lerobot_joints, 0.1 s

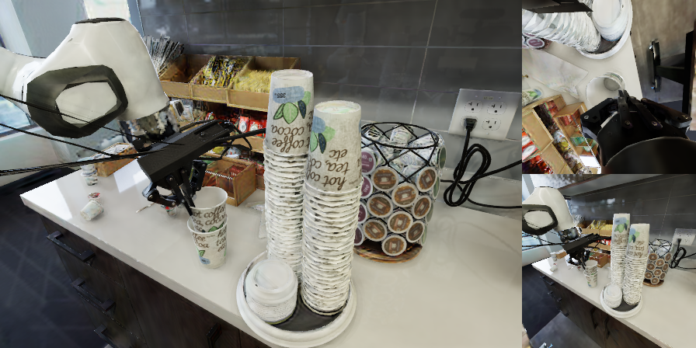R joints -1 -16 -14 -140 -6 138 -88, 486 -131 163, 21 -6 -98, -95 24 -21, 6. Camera 187 -541 495, 70 53 -48, 58 -81 -4
{"j1.pos": -0.7, "j2.pos": -15.7, "j3.pos": -14.1, "j4.pos": -140.2, "j5.pos": -5.7, "j6.pos": 137.6, "j7.pos": -87.7, "grip.pos": 7}

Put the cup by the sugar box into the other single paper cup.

{"j1.pos": -0.7, "j2.pos": -14.0, "j3.pos": -14.6, "j4.pos": -143.4, "j5.pos": -5.1, "j6.pos": 143.1, "j7.pos": -88.4, "grip.pos": 7}
